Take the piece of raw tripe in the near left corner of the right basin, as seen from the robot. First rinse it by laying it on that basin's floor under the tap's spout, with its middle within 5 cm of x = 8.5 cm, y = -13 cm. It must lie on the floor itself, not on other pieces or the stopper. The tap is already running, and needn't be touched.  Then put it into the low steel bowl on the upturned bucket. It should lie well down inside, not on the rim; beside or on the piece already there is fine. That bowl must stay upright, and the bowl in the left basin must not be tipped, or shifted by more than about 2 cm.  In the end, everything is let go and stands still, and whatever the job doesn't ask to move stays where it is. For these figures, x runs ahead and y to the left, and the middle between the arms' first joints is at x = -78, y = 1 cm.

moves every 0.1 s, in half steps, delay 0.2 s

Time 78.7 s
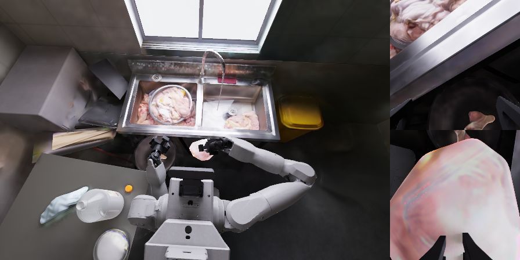C566 R517776330451586510486481597015e644733282 L442786355507561579581543460089e455817226

R464552472498510504490
R458564472500510506490
R470550466494504504490e486526509
R468552466492504504490e485528511
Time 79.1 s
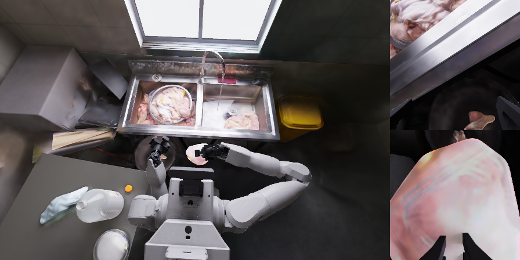C566 R511784326448584515493479597015e642739283 L442786355507561579581543460089e455817226

R465550482498508504490
R456558495506512506490
R469550478496506504490
R466556470494506504490
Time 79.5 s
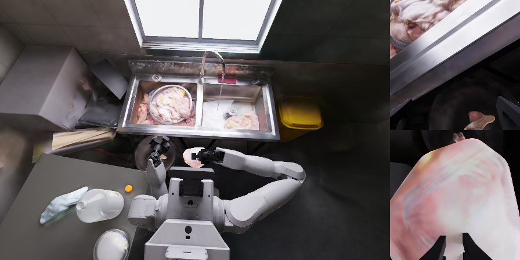C566 R505794324447583518500479598015e638747284 L442786355507561579581543460089e455817226

R461556480498510506490e475542511
R451562489500514508490e467550514
R463544480496506506490
R455534485500506506490
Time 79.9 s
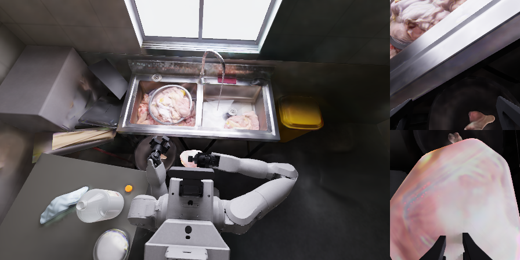C566 R498807321445581521509481598015e633757285 L442786355507561579581543460089e455817226

R447544485500510506490
R435552488500514508490
R451538479496506506490e463540512
R446534473494506506490e461538514
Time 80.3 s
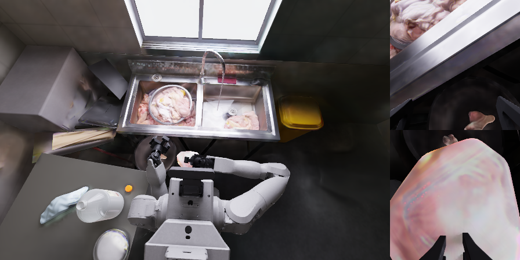C566 R489814321445579528518479596015e626766287 L442786355507561579581543460089e455817226

R438524494500510508490
R425522512509516510490
R441524483498506508490
R438526473496506506490e451538511
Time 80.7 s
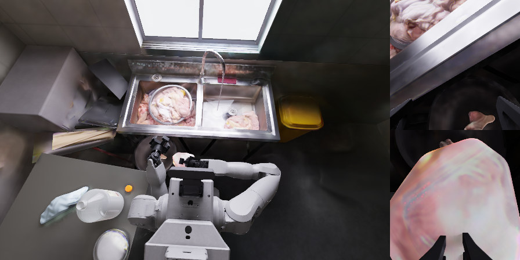C566 R481819323445576534527478594015e618775288 L442786355507561579581543460089e455817226

R431528482498510506490e441542515
R422520504504512508490
R438508502505508510490
R437514488500504508490
